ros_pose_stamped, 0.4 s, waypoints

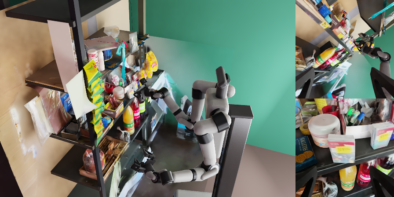R 552 -363 72, 78 -51 -38, -55 -84 -1, 76. L 459 195 16, 53 -83 16, -56 -20 81, 81. Base. Camera 278 1336 1197, 10 -82 -56, -99 -12 0
right_pose: {position: {x: 0.5521, y: -0.3633, z: 0.0724}, orientation: {x: 0.795, y: -0.239, z: 0.535, w: 0.157}}
right_gripper: {position: 0.0761}
left_pose: {position: {x: 0.4589, y: 0.1946, z: 0.0155}, orientation: {x: 0.647, y: -0.013, z: 0.425, w: 0.632}}
left_gripper: {position: 0.0808}
base: {forward: 0.0000, left: 0.0000, turn_left: 0.000}

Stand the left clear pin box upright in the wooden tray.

right_pose: {position: {x: 0.5519, y: -0.3635, z: 0.0938}, orientation: {x: 0.794, y: -0.239, z: 0.536, w: 0.157}}
right_gripper: {position: 0.0759}
left_pose: {position: {x: 0.4588, y: 0.1945, z: 0.0360}, orientation: {x: 0.647, y: -0.013, z: 0.426, w: 0.632}}
left_gripper: {position: 0.0799}
base: {forward: 0.0000, left: -0.0002, turn_left: -0.001}
